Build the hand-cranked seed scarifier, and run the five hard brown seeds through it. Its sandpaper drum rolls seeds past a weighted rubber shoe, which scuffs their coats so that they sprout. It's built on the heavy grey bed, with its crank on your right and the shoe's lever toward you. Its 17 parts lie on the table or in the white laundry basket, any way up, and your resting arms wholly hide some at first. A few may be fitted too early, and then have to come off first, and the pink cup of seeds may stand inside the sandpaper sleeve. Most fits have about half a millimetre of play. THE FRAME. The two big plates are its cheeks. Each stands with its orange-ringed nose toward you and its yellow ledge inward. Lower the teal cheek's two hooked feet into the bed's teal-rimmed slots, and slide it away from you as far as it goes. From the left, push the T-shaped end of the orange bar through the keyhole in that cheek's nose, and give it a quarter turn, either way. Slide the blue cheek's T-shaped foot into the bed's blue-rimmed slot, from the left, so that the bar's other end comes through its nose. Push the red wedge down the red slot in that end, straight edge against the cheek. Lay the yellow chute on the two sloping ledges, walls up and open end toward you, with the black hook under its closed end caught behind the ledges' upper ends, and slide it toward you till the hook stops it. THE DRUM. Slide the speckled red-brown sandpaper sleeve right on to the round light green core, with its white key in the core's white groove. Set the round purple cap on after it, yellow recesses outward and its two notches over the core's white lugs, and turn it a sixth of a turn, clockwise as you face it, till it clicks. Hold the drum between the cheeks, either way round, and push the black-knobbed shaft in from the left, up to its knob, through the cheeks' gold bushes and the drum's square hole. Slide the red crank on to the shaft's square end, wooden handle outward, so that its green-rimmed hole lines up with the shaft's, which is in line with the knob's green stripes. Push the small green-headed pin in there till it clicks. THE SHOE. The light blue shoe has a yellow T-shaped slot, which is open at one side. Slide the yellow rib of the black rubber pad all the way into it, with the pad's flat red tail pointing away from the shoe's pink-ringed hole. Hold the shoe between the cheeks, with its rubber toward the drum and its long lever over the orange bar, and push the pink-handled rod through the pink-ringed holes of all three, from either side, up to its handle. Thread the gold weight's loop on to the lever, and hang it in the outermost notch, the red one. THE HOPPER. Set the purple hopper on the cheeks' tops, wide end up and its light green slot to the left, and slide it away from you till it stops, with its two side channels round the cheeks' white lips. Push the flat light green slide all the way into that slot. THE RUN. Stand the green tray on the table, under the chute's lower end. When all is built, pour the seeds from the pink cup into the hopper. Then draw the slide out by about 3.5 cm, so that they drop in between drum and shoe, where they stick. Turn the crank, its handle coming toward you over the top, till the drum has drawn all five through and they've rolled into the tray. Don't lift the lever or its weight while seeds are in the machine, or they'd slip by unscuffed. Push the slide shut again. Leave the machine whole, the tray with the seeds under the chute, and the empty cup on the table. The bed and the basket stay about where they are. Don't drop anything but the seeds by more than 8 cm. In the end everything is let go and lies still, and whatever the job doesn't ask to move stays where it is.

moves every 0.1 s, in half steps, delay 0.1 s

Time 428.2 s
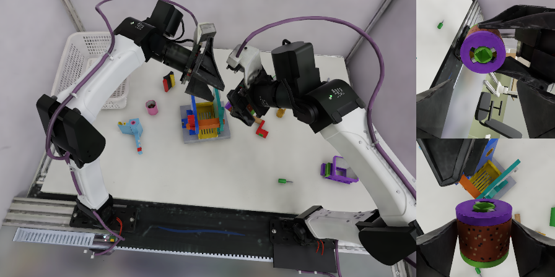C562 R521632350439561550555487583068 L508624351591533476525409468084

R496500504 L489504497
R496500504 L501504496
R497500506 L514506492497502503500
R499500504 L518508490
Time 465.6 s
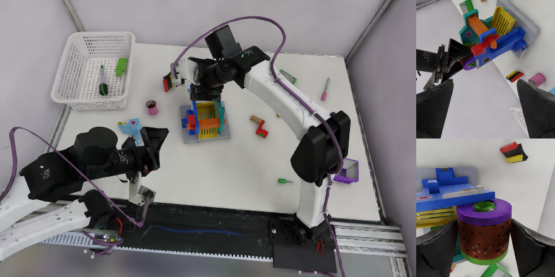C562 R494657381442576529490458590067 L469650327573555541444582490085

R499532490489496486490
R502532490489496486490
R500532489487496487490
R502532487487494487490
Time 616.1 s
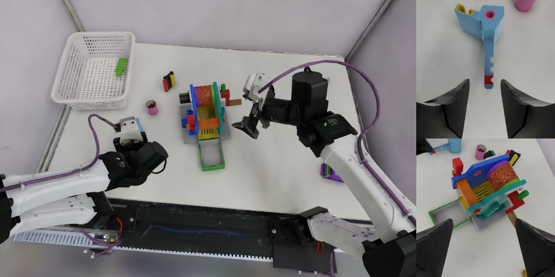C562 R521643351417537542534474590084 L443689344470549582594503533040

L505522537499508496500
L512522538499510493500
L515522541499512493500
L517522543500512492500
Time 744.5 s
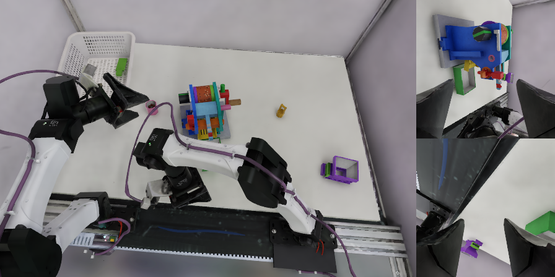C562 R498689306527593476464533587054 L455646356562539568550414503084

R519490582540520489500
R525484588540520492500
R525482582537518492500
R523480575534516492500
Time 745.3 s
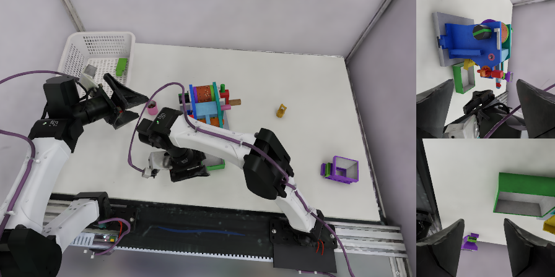C562 R499686326522597498478507597054 L455646356562539568550414504084

R531510531517508492500
R530504521514506492500
R525502512511504492500
R525502506509502492500
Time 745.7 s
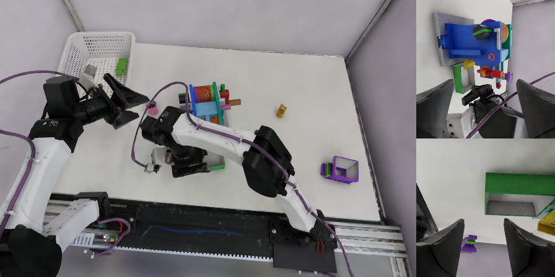C562 R500688329522597501480503598054 L455646356562539568550414504084

R527506502506502492500
R528508503506502492500
R528508503506502492500
R527500502507502493500
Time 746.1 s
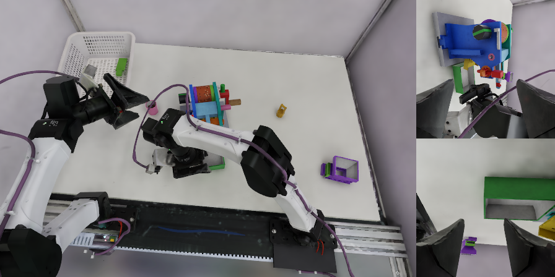C562 R501691329523597501481504598054 L455646356562539568550414504084

R524494502507502493500
R524490502507500493500
R524488502507500493500
R525488500506500492500
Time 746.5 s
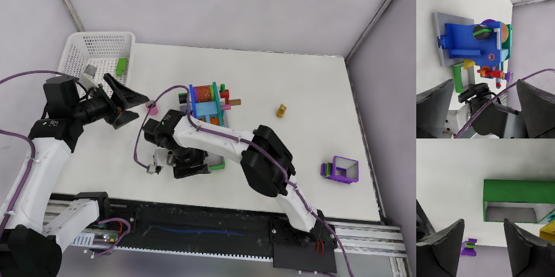C562 R501692330522598501481503598054 L455646356562539568550414504084

R525488500506500492500
R523490500506502492500
R517494500503502492500
R513496499501502493500
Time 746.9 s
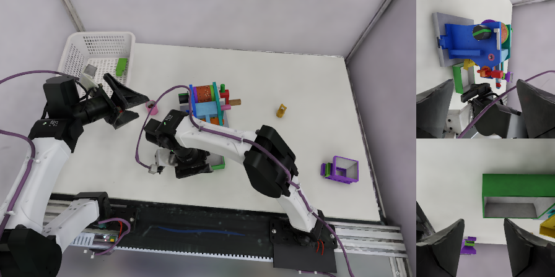C562 R503690330524597504481500598054 L455646356562539568550414503084

R510500496
R504500496
R501502496
hold
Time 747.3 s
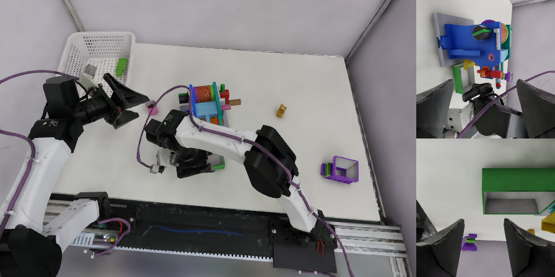C562 R504690330526597505482500598054 L455646356562539568550414503084

hold
R499504499
R497504500
R497504500
R497504500
R497504500
R497504500
R497504500
R500514500500498500475
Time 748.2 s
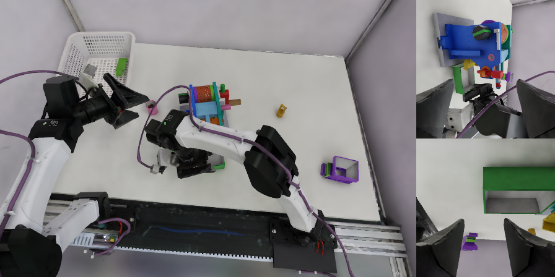C562 R504690330526596504482500598054 L455646356562539568550414503084

R503526500500498500475
R506538500501498501483
R504540501
R500532506
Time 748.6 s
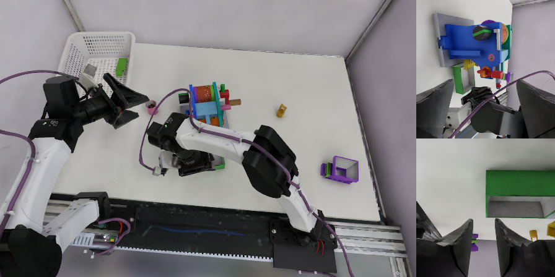C562 R506694329528596503482502598029 L455646356562539568550414503084

R494522508504498507500
R494520511503498506500
R497520508503498506500
R498516510
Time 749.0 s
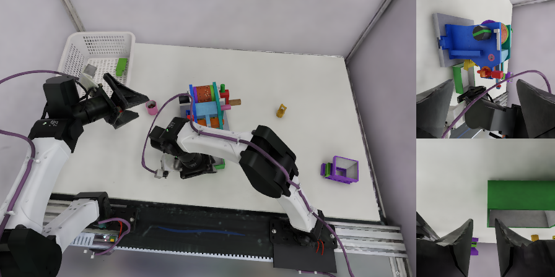C562 R506697329527596504482501598029 L455646356562539568550414503084

R501518507
R501516510
R500512511
R498508510
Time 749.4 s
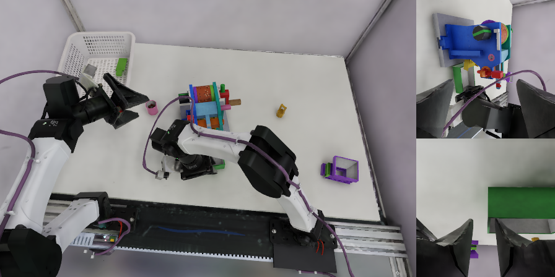C562 R506700329527596504482501598029 L455646356562539568550414503084

R498504510
R500504508
R501502510
R503502509
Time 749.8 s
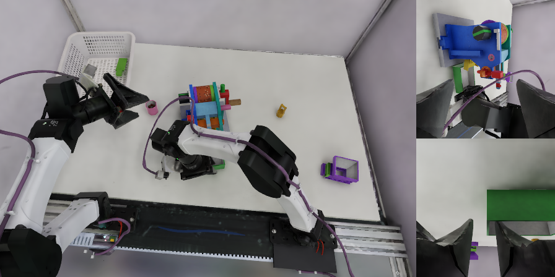C562 R506700329526596504482501598029 L455646356562539568550414503084

R501500507
R500500506
R499498504
R499496501501500501471
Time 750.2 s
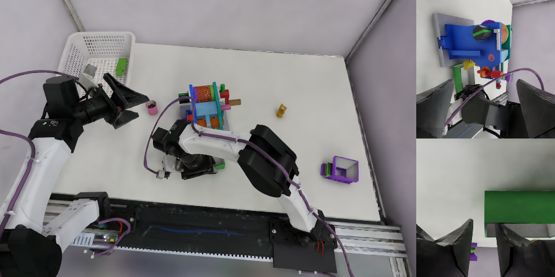C562 R506701330526597504481501598029 L455646356562539568550414503084

R499496501500500500471
R501496501500500500483
R500496500
R500496500
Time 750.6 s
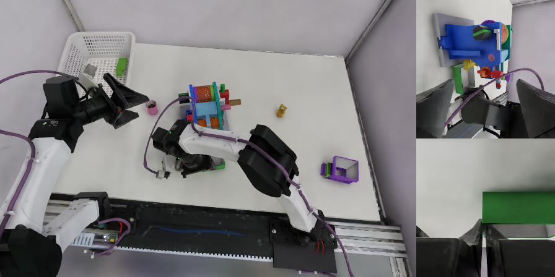C562 R506701330526596504481501598003 L455646356562539568550414503084

R500496500
R500496500
hold
hold
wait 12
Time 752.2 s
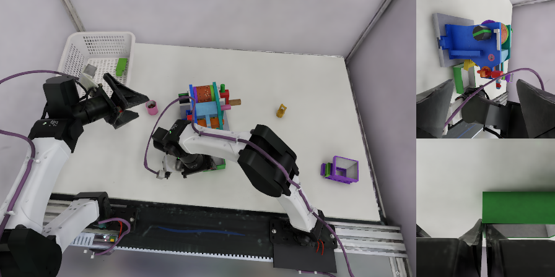C562 R506701330526596504481501598003 L455646356562539568550414503084

R494502503
R491504503500500500498
R490504504
R489506506
R493510504
R494516503497500494498
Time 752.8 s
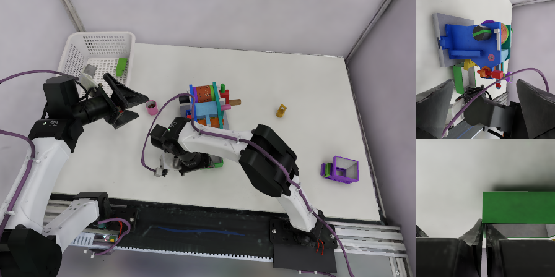C562 R504698331523597506481498598003 L455646356562539568550414503084

R499520501496500493498
R503526500494500491498
R506530497496500490498
R506532497496500490498
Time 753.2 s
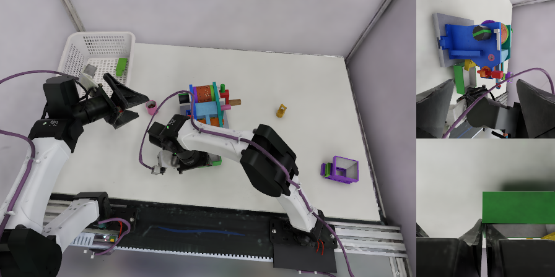C562 R503697332523597506481498598003 L455646356562539568550414503084

R506532497494500491520
R506530497496500493520
R506528497496500493517
R504520499
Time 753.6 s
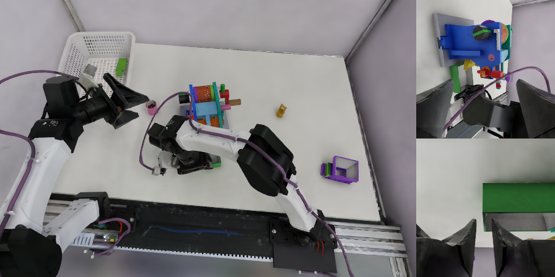C562 R503699332525597505481500598021 L455646356562539568550414503084

R503512500
R501506499
R500502500
R496490499
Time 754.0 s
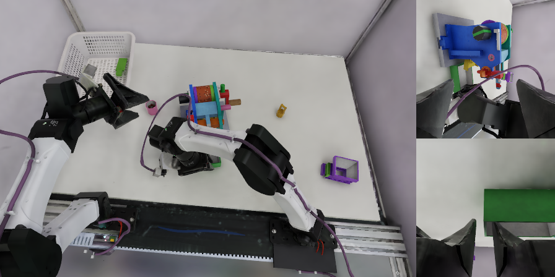C562 R504701331526596504481501598021 L455646356562539568550414503084

R493478496
R489462494
R485448493
R485446490
R490450487
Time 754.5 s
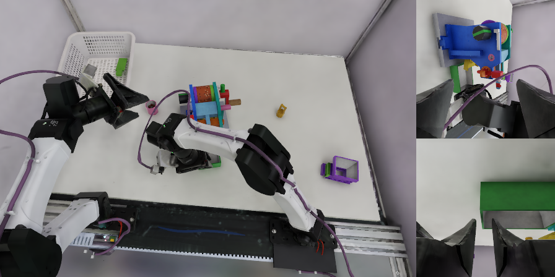C562 R501695333524597505481500598021 L455646356562539568550414503084

R499470484
R503484483497498494500
R503494483
R500496486
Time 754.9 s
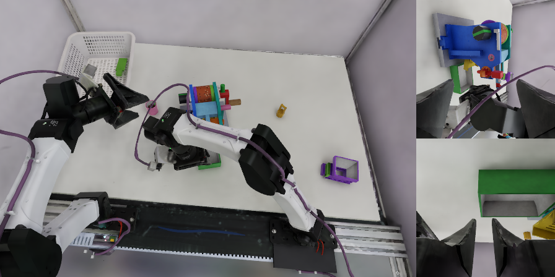C562 R501692333525597505481500598021 L455646356562539568550414503084

R499496487
R497498489
R497498489
R496498493
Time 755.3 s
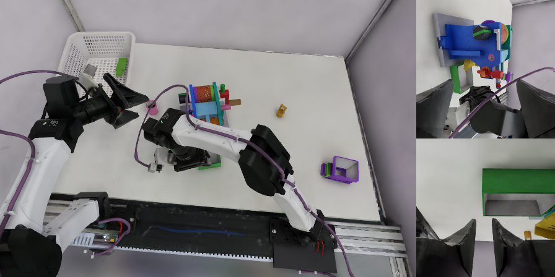C562 R501691331526596504480501598021 L455646356562539568550414503084

hold
hold
hold
hold
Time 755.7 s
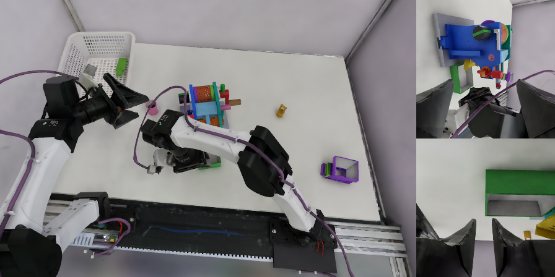C562 R501691331526596504480501598021 L455646356562539568550414503084

hold
R490478498507494504500
R482456496513488507500
R469420491522478514500
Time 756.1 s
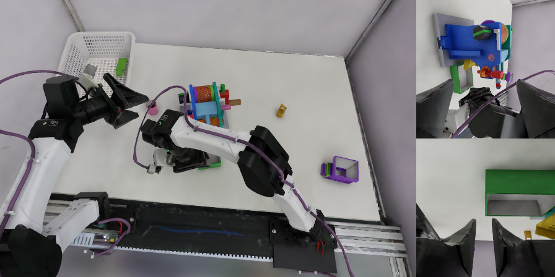C562 R500691330526596505479500598021 L455646356562539568550414503084

R458388488532472522500
R456356484539470529500
R458334485544470536500
R468328484544470536505
